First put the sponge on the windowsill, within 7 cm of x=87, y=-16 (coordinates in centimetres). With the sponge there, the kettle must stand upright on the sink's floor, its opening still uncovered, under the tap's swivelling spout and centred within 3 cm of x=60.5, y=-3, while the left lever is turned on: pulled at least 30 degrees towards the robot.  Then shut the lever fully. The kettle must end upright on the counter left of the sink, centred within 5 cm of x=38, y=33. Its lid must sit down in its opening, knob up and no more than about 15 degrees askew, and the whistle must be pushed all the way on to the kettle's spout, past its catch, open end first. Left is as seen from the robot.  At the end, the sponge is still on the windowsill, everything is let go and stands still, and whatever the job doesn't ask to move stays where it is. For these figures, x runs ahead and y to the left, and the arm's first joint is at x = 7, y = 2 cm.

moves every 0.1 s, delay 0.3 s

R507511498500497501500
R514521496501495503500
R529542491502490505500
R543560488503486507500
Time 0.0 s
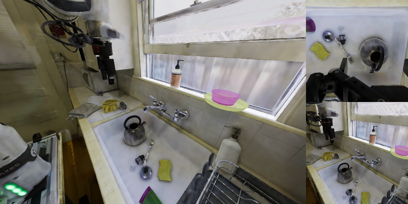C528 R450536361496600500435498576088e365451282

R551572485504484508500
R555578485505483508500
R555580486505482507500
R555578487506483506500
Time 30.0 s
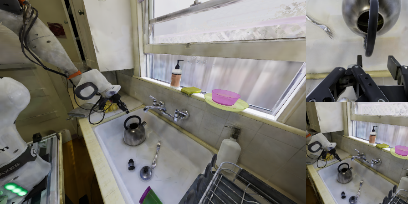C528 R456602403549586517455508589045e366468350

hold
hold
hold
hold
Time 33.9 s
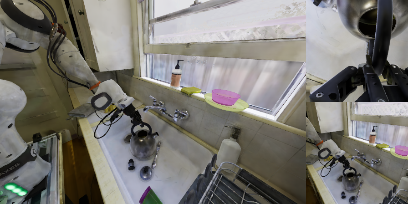C528 R489611374556582491500510599019e378482366

R498516511501497503490
R502509509501497502490e517500499
R506504507
R508500506
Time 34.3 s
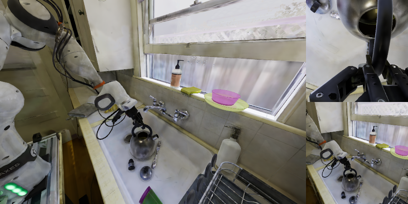C528 R487616375552585492500509600019e384482365

R508498506
R506498506
R505498506
R504498506
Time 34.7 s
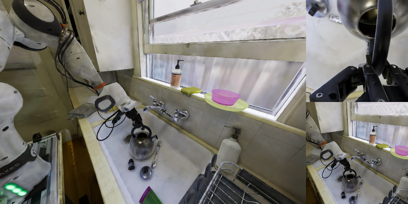C528 R488617376552585493499509600019e386482366

R503498504
R501498502
hold
R498499500
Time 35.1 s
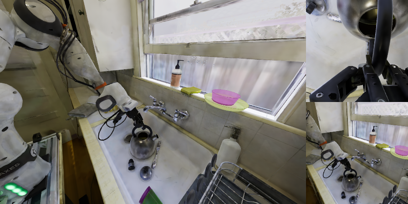C528 R489617377552585494498509600018e387482366

R497499500
R497500500
R498500499
R498500498
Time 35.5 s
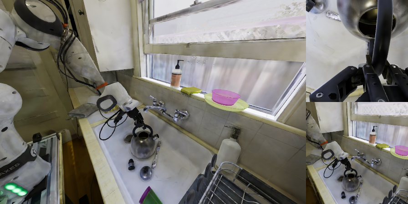C528 R489617378552585494497509600018e388482365

R498500497
R498500497
R500502497
R502503497
R503504498
R505505499
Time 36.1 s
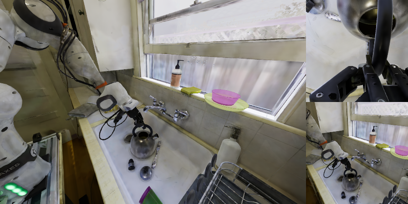C528 R489617377551586494497508600018e388482365

R504505499
R503505500
R502505501
R502505501
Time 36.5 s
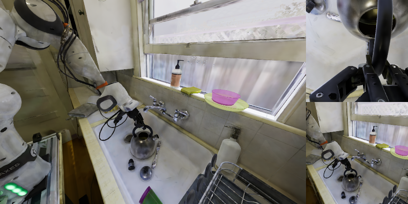C528 R490617376551586495497508600018e389482365

R501505502499500500522
R501505502499500500522
R502505502499500500521
R501505500499500500512
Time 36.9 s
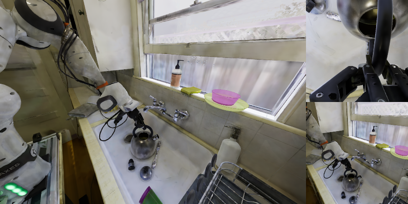C528 R490617377551586495497508600023e390481365

R500506498
R500506497
R493492499
R487477502500501500500
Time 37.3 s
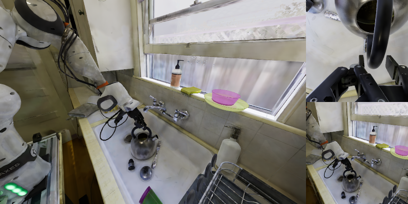C528 R490617377551586495497507600040e389481365

R479458507502504500500
R470445511504507501500
R466438516509512501500
R466436519512516501500
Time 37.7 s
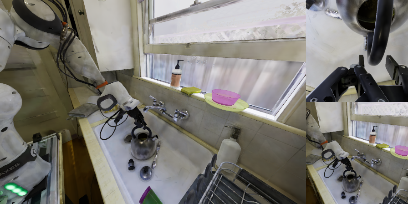C528 R490610379553585495497508600040e380480363

R473436523516523502504
R482435527519527502500
R497437533521531507505
R509439540523533512500
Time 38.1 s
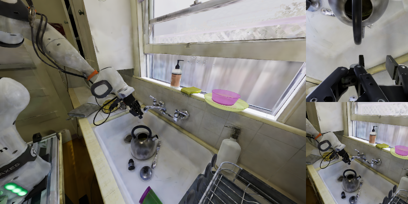C528 R482594386551586499508497600041e363476358

R522445543523532519500
R530451544523531525500e551479499
R534459542521528528500e569477500
R535464542520526530500
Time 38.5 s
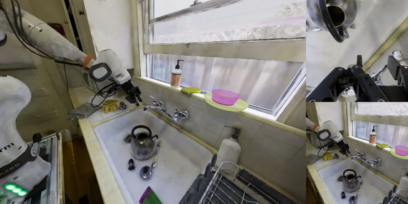C528 R483575400540591507542475588046e359474354

R531470542519523530500
R526475543517521529500
R515490537513515523500
R506504532509510516500
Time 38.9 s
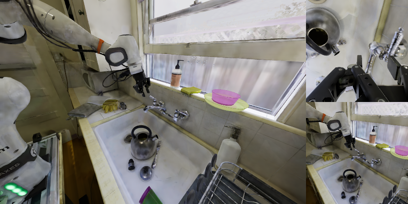C528 R493567409521597515565475571046e372472356

R497515524504507510500
R491521519501505507500
R491522515500504505500
R494522511499504503500
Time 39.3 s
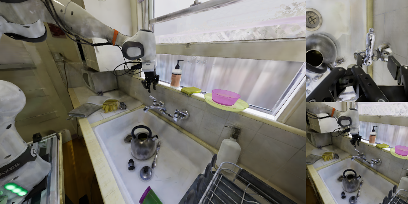C528 R500567418506597525576479562046e388472357

R498522508499504502500
R501521507499504501500e507509507
R502520508499504501500e507509506
R503520508500504500500
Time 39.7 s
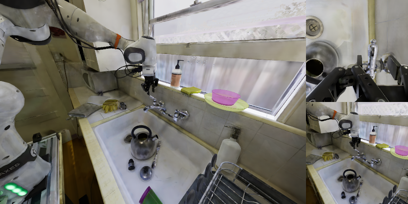C528 R497572420503597525577482561046e390474359

R503519508500504500500
R503519508500504500500
R502513507500503500500
R502508505
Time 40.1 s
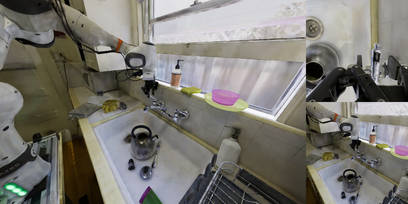C528 R498579422503597524577482561046e392477361

R502503504
R502500504
R501500504500502500460
R501500503500502500460
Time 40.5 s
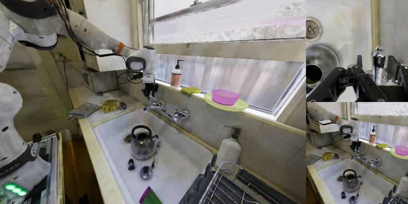C528 R498582422503597524578483561046e392479362

R501501503500503500460
R501501502500503500467
R500501501500502500477
R499502500500501500481
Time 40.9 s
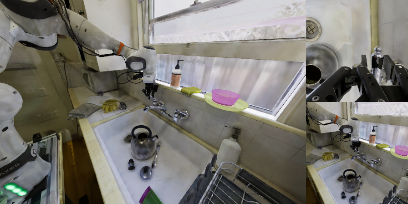C528 R498582423503597524578482560023e393479362

R499502500500501500481
R499502500500501500481
R499502499
R498502499
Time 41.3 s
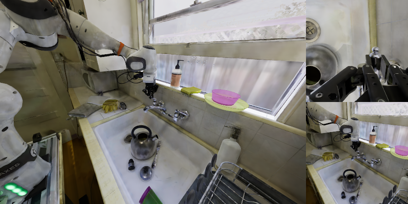C528 R499582423504597525579482559019e393479362

R496501497499492500490
R493500494499485500490
R489499490499472500490
R486499486499462501490
R485498482499456501490
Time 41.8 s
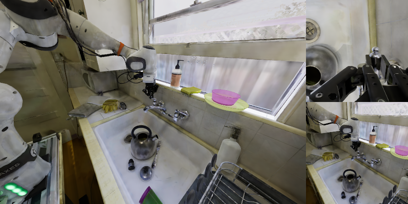C528 R499582423504597525578482560019e393479362

R485498480499453501490
R487498478499452501490e522484480
R489499476499451501490e522486481
R491499478499457501490
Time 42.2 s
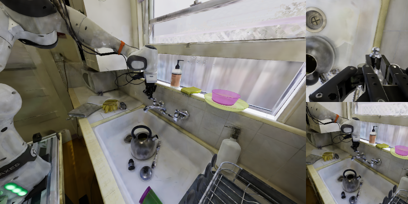C528 R496581420496597524553482583020e396476360

R493499480499463501490
R495499485499474501490
R496500488498483501490
R496500491498488500490
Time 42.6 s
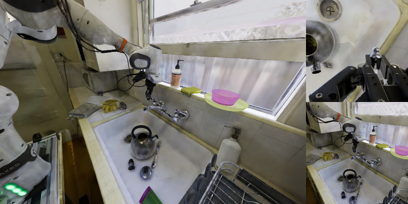C528 R494581416487597521517481597020e400474356

R497500492498491500490
R497500493498492500490
R497500493498493501490
R497500493498493501490
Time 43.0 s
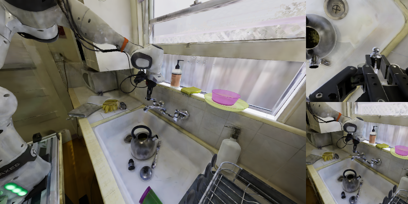C528 R493581415485597520508481598020e402473355

R497500493498493501490
R497500496498500500490
R498501499498506500490
R500501504498517500490
R501501508498527500490
R503501511499533500490
R504501512499536500490
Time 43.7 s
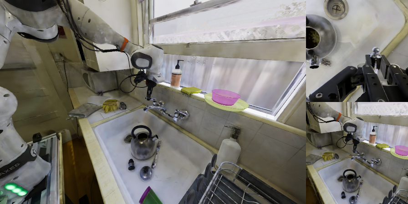C528 R493581415485597520514482597020e401473355

R507501511500537499490
R508501511500537499490
R509501510500533499490e489505508
R510501509500530499490e491506508
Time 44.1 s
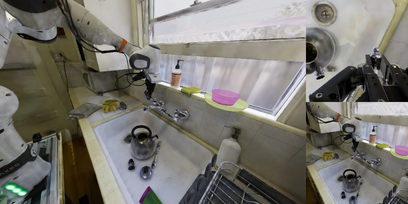C528 R495581420494597524552483584020e399474357

R510500508500525499490
R509500507500522499490
R507500505500514499490
R504500503500508499490
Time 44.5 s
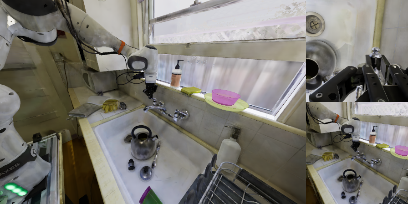C528 R498582423500597524573483566020e397476359

R504499502500504499490
R504499502500503498490
R504499502500503498490
R504499502500503498490
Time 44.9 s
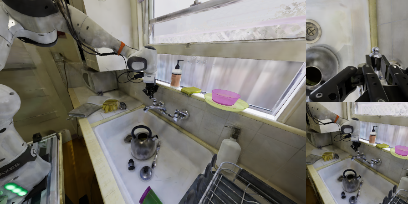C528 R499582423502597524579483559019e396476360

R504499502500503498490
R504499502
R501499501500501499490
R499499500500500499490
R499499500500500499521
R499499500500500499521
R499499500500500499521
R500498498500500499512
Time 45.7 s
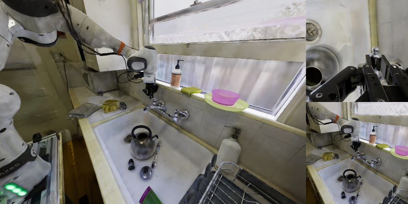C528 R499582423502597524580483558019e396476360

R501496497
R501495496
R500496496
R499498497
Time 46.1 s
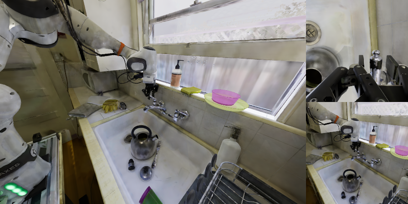C528 R498582424503597525580483558040e395477360

R497500498
R497500499
R497500500
R498499500
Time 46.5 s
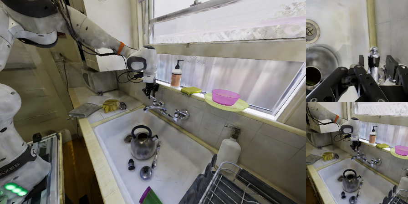C528 R499581423504597524580482557040e395477360

R498499500
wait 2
R499498500
R496483496
R494468491501498500500
R484454483505491501500
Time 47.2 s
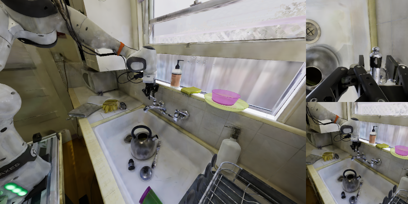C528 R499582423504597524580483558040e394476360

R473446476507485502500
R458452470512476503500
R447460467517469503500e506437407
R441476461516468500500e513440391
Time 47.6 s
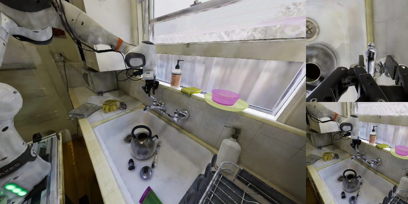C528 R498572421505596527576478561040e393470354

R441486457514469497500
R447496461509475495500
R453502470506481495500
R461506475503486494500
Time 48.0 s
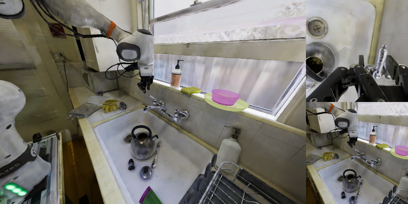C528 R487563408498593537555471578040e394457333

R471506474500491490500
R483511472495492484500
R491518470490492478500
R499524474487493476500
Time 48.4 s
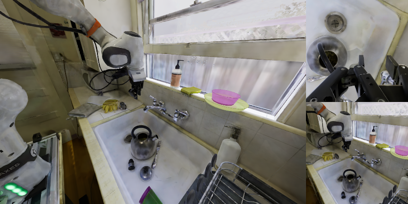C528 R473571394497595532534471589040e400450305

R504528477485493476500
R509528482485494477504
R515528485484495478500
R518528488484496480505
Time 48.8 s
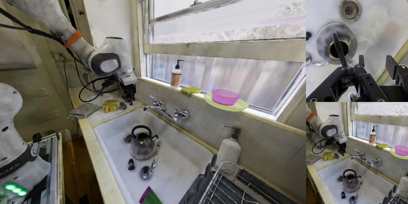C528 R468577387512597522519476595040e400449299

R520529490485496481500
R522534490484495480500
R525538490482494479500
R532544492483495481500
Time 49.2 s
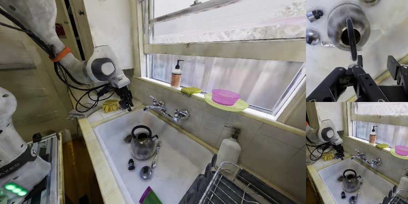C528 R468585382529595509506489599045e398449306

R537548494484496483500
R535537499489499487500
R529524505494500491500
R524512508497500493500e506514531
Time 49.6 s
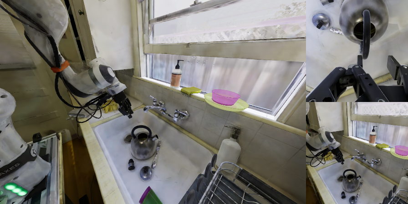C528 R470596376544590497498505600045e399451318

R520504509500500495500
R518500507501501496500
R517499504501502496500
R514500502500501497500
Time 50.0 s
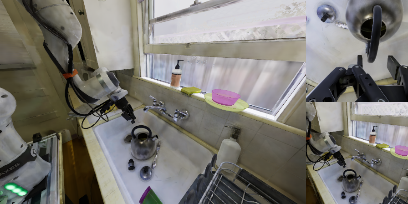C528 R473602377549587493496511599045e400455329

R509502502
R504503501
R501502501
hold
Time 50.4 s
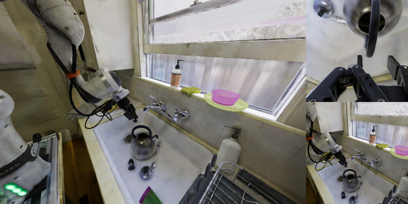C528 R477601377551586493498510599045e400456331

hold
hold
R499498499
R499498499
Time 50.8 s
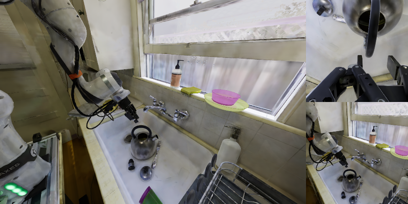C528 R477602378551586492498510599045e401457332

R499498499
R499498499
R499498499
R499499499
R499499499
R499499499
R499499499
R499499499
R499499499
R499499499
R499499498
R499499498
R499500498
R499500498
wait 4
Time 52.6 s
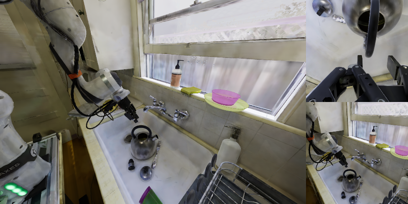C528 R477602378551586493498510599045e401456332

hold
R507510498
R513521498
R518532498500501500500
R522541501
R525546504
R526548506
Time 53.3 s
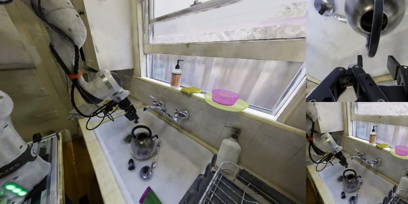C528 R479604375551585492498511599045e402458334

R520539508
R514529509
R507518511
R503511511
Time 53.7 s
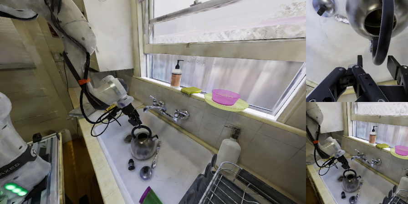C528 R484613374551585491499512599045e404464342

R501508510502500501460
R500508509502500501460
R500508509502500501460
R500509507502500501468
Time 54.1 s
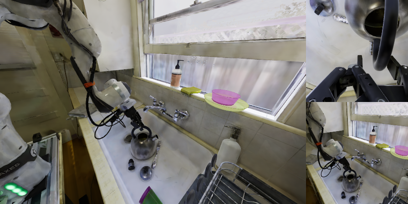C528 R486615374552585490499512599041e406467347

R499509506502501501478
R499509506502501501482
R500509505501500501482
R499509505501500501482
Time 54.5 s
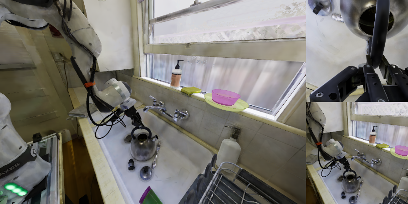C528 R486615375552585491498512599018e406467347

R499509505
R499509505
R499509505
R499509505
R499509505
R499509505
R499509505
R499509505
R499509504
R499509504
R498497505
R497486506
R492475512500498499490
R487465517500497497490
R474456523499493495490
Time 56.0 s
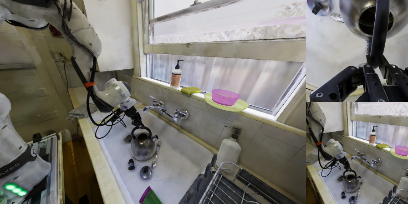C528 R486615375552585491499511599018e405467346

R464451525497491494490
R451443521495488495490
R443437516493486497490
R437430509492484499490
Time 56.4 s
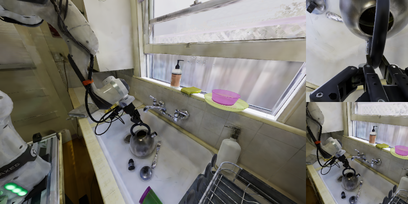C528 R481610383554584494495511599018e401463342

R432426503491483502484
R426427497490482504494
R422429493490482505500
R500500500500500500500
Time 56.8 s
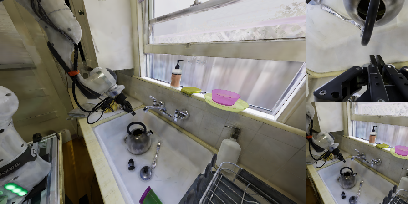C528 R464591392559581498478517596000e395453324

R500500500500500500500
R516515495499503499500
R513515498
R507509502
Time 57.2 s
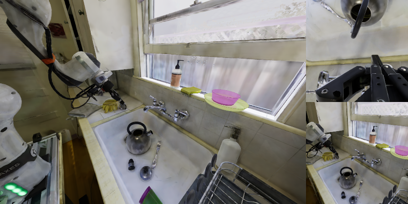C528 R453580394557582502470518594000e394449310

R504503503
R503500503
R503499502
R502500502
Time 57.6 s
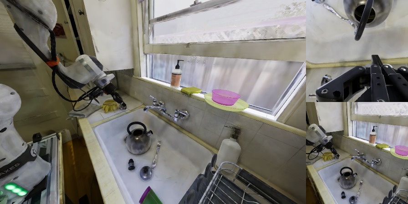C528 R455584393558582500472520594000e394449313

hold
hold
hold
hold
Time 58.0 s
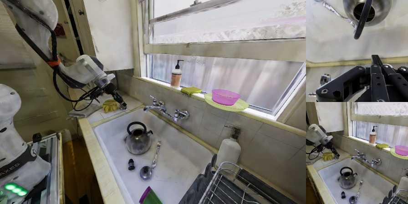C528 R456584394558581500472520594000e394449314

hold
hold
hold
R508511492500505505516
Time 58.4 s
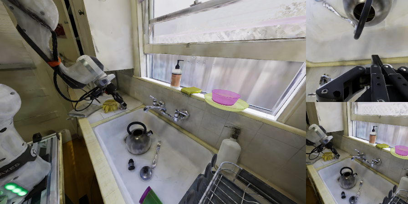C528 R456584394558581500472520594000e394450315

R517523485501511509516
R531536480504518515538
R541545479506523518530
R541547486505518514529
R536548492503511508522
